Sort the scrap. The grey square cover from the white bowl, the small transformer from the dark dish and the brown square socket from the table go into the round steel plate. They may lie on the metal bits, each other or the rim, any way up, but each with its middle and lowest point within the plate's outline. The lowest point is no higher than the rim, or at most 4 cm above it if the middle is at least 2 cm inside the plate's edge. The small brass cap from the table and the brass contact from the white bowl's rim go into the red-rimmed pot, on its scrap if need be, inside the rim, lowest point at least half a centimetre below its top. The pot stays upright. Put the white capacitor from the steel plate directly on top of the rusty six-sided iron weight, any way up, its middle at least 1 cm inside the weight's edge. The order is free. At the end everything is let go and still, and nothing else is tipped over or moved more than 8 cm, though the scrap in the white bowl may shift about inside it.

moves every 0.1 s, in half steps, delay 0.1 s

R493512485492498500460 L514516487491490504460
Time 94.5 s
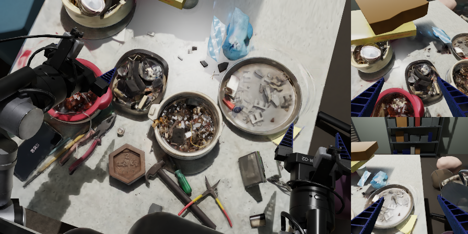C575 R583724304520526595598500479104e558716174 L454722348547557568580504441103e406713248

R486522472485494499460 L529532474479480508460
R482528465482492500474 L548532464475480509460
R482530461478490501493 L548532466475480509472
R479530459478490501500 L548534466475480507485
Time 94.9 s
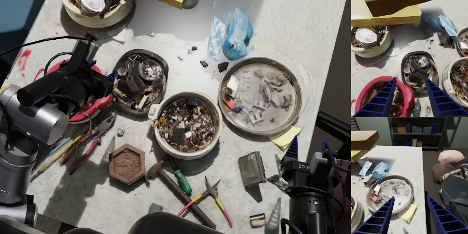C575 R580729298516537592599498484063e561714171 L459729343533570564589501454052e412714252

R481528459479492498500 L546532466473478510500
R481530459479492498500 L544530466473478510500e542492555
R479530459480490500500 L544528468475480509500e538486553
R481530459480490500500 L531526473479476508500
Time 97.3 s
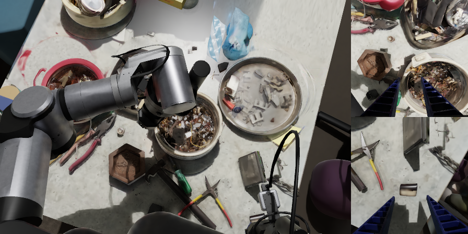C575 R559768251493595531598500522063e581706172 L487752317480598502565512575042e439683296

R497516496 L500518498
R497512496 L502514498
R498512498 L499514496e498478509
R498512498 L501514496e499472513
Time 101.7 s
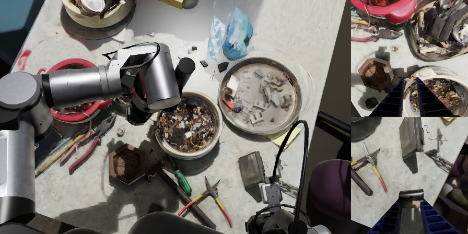C575 R558760256495595529599501514033e581708181 L478755320479598501561512578025e432673300

R514476546 L471494518
R512488559 L464496522
R514492569e530480574 L454498524
R514498569e535470570 L458498523
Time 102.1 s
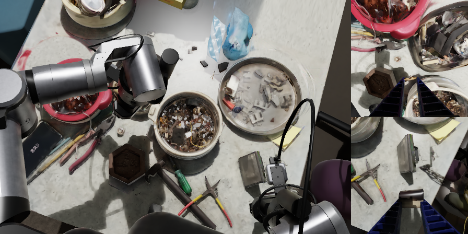C575 R560755267495595530599501514033e587706194 L470755324479598502562512578025e426669300

R518500568 L458498523
R514500569 L456496523
R512498569 L456496523
R514498569e513470563 L458498525
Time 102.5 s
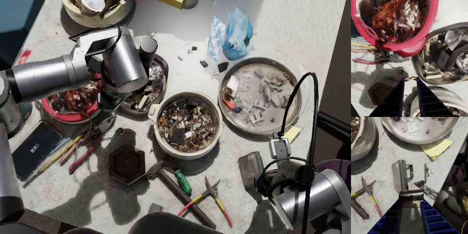C575 R563755281496595530599500514033e591702207 L460755329479598501562512578025e419668298

R514500569e515466560 L458498525
R520500567 L456498525
R514500567 L456498525
R512498567 L456498525
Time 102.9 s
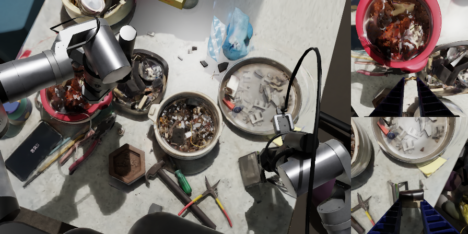C575 R566755295496595530599500514033e591698219 L450755334479598501562512578025e414666297

R512500567 L456498525
R514500569e489472557 L456496525
R514506567e485472556 L456498525
R518512566 L456500525
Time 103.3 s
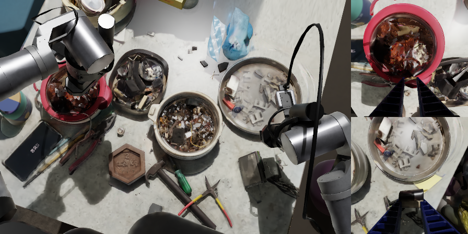C575 R568755309495595530599501514033e588694230 L440755339479598501562512577025e411665295

R512528557 L456506523
R513538551 L458510523
R507554535 L463522520e499522494
R507556523 L473530516e503526495
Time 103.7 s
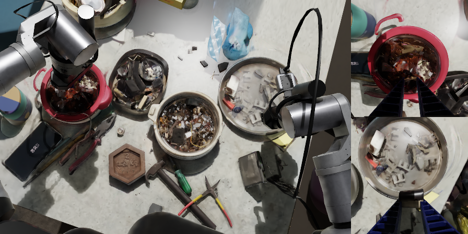C575 R570763322495595531599500514033e582692239 L429758344479598502562512578025e408666294

R504538509 L489522506
R504528507 L493516507
R502530512 L495518507
R502532508 L495518503
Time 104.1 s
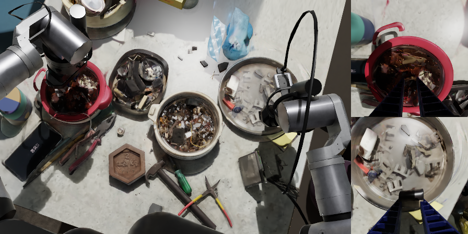C575 R571770324495595530599500514033e578693242 L426762345479598502562512578025e409669294

R503524505 L497514505
R503514504 L501510504
R501512504 L502508502
R499512506 L501508504
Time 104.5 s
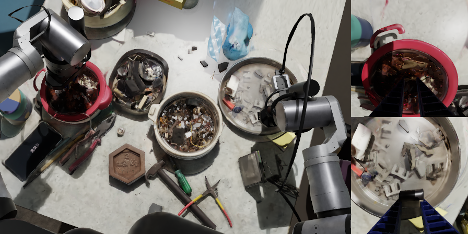C575 R571775325495595530599500514033e576693243 L425765345479598501561512578025e410671294

R501512504 L501508504
R503510504 L501506504
R501510504 L500506502
R501510504 L500508502
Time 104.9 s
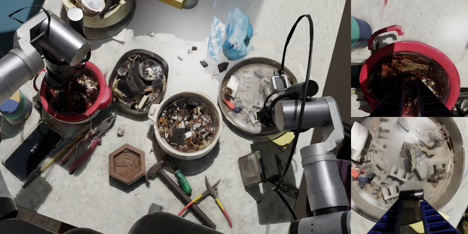C575 R571778326495595530599500514033e574693245 L424767346479598501561512578025e410672294

R501506504 L502504502
L505500503
L505498503
L505498503
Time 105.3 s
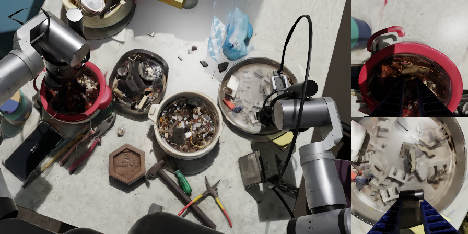C575 R571779326496595530599500514033e573693245 L424768346479598501561512578025e410672294

L507498503
L507498503
L504498501
hold
hold
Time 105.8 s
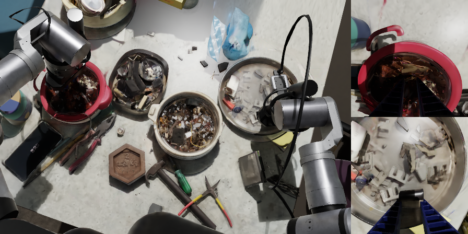C575 R571779326496595530599500514033e573693245 L424768346479598502562512578025e410672294

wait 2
R500500500500500500524 L500500500500500500514
R500500500500500500524 L500500500500500500510
R500500500500500500514 L500500500500500500505
hold
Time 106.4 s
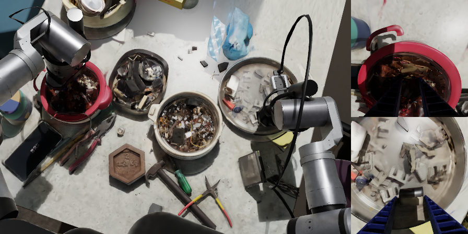C575 R571779326496595530599500514055e573693245 L424768346479598502562512578035e410672294

hold
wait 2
R500484498 L507476496
R501468496 L513450493
R499456496 L523454491500510498500
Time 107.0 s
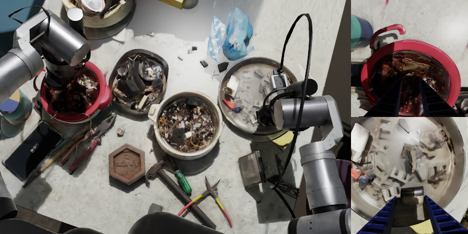C575 R571777326496595530599500514056e574693245 L425764345479598501561512578035e409671293

R493452497 L525472485500518498500
R487458505502502502491 L526484478502528498500
R486468509502506502491 L526490476502536498500
R484476513507512505492 L529496472499538496500
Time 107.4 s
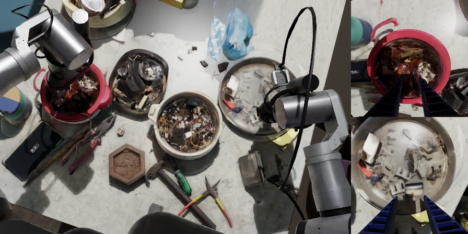C575 R569768326496595530599501513050e577692244 L430758342481598505573510568035e405666292

R481482516512518508500 L530500469501538496500
R478490513512520510500 L530502467502538498500
R475492515512518508500 L531502463500540498500
R470496521514518507500 L533502464499540496500
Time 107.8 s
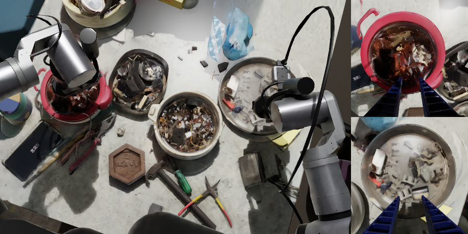C575 R565765329495592538600505500044e577694242 L437758336486598511589508545035e401664290

R468498521514520509500 L532502465501538496500e485506489
R469500519512520510500 L532502465501538496500e487508488
R468500521512518508500 L533502464499538496500
R468500521512518508500 L534502466501538496500
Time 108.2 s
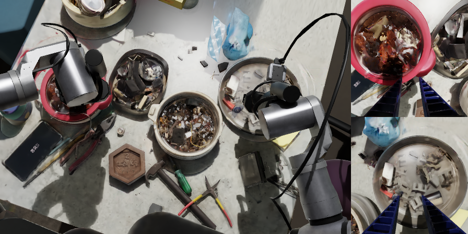C575 R558764334496588548598512486044e574698240 L444758329493599515598505518035e398664288

R469502519510520510500 L533502464502538498500
R473502518510520510500 L530504465500538498500
R477502517512520510500 L530506469499538496500
R479504515512518508500 L523510475501536496500
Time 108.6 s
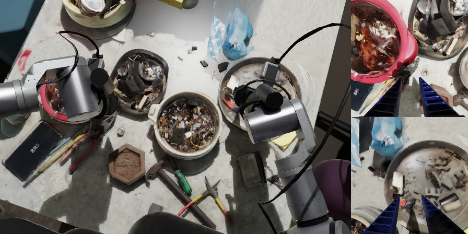C575 R552764339498583556594520473044e570701239 L451758323500599517599502489035e397664287

R480504512512518508500 L521512475501536496500
R477508517507510505500 L523520473500524498500
R473514520 L525528472500512500500
R482518522e487482527 L521540475498506500500
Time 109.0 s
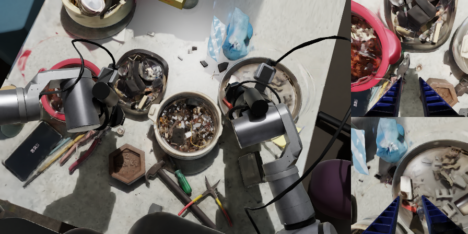C575 R547766342500579561590526466044e565704239 L456761318506598517595500469035e397666287

R487520517e495482524 L515544483
R499520513 L508540490e509536496
R497514507 L505526493e505528495
R497510505 L503520495
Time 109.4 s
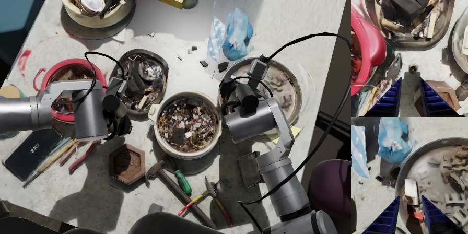C575 R544769346500579561590526466044e563701243 L460768315506598516594500467035e400672287

R497508507 L504520497
R497508507e503486514 L503520495
R499508504e507484513 L501518496
R505506505 L502516498
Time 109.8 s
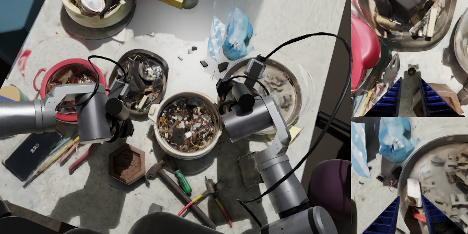C575 R543771347500579561590526466044e562700245 L461772315506598516594500467035e401675287

R501506504 L501514496
R499506504 L501514496
R498506502 L501514496
L500510498
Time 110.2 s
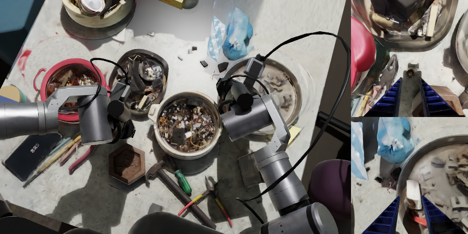C575 R543772348500579561590526466044e562699246 L461774314506598516594500467035e402677287

Re506490507 L500506498
Re506490507 L500504498
R504500501 L500504498
R500500500
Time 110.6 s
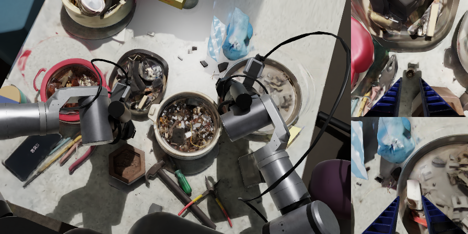C575 R543773348501579561590526466044e562698247 L461775314506598516594500467035e402677287

hold
hold
hold
hold
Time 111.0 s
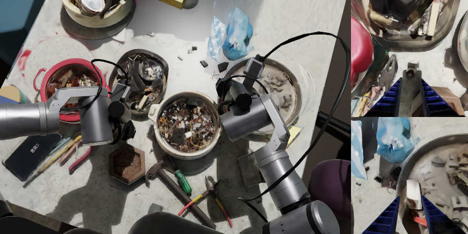C575 R543773348501579561590526466044e562698247 L461775314506599516594500467035e402677287

hold
R503510504500496500500 L500508500
R503516505 L500514500
R507520503498496500500 L498516498
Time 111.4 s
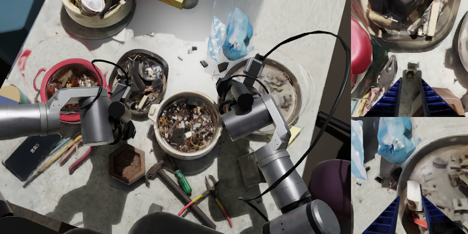C575 R543774348500579561591526467044e562697247 L461776314506598516594500467035e402678287

R501516504 L498514500
R505512503500496500500 L500512500
R500508500 L500506500
R502508502 L500506500
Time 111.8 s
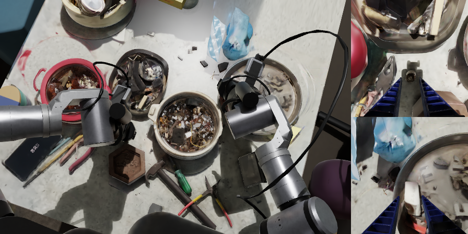C575 R544776349497579561592526470044e561697248 L461779314506599516594500467035e403679287

R500512502e497488513 L500508502
R498512502e493486514 L500510500
R504508501499500496491 L498506500500502500491
R502504500498500498491 L498502500500502500491
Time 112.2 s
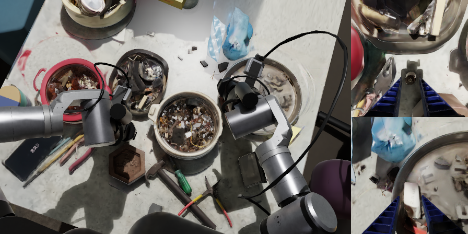C575 R544778350497579561592526470042e560695250 L461781314506598516594500467032e404680286

R498500500498500500482 L500500500500500500482
R502502500500500500482 L498500500500498500483
R500502498500500500482 L498500500500498500486
R500502498500500500491 L498500500500500500487
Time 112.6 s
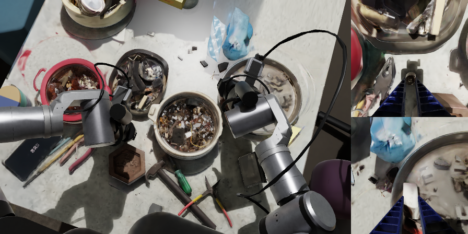C575 R544778350497579561592526470028e560695250 L461781314506598516594500466019e404680286

R500502498500500500491 L498500500500500500491
R500502498500500500491 L500500500500500500491
L500500500500500500491
hold
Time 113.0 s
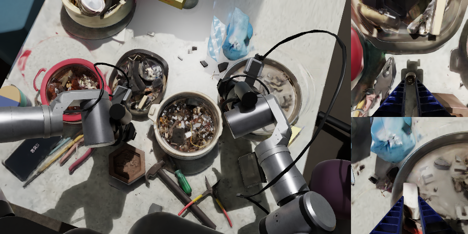C575 R544778350497579561592526470028e560695250 L461781314506598516594500466019e403680286

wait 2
R501474496 L500482502
R501444494 L498464502
R496414491 L502442508
R492400481 L501430506
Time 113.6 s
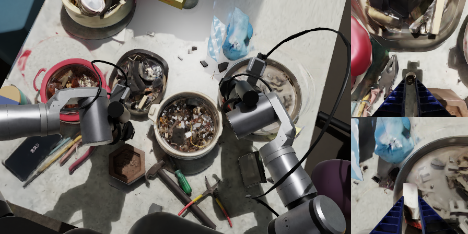C575 R544771348498580560592525469028e565695248 L460776314506599516594500467019e402677287

R477416470502494500490 L500426510
R460434465502492500490 L499426513
R447462462502488500490 L489436525
R445480462502486500490 L482448532
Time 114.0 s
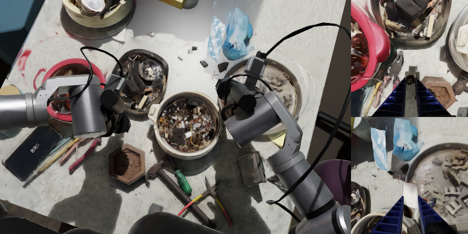C575 R539757341496580560593525472028e574694244 L459762316506599515594500467019e398669287

R444494458500486500490 L473466538e486484493
R445494462502486498490 L472480541e488492492
R445496462502486498490 L467492539
R443498461502486500490 L470496541
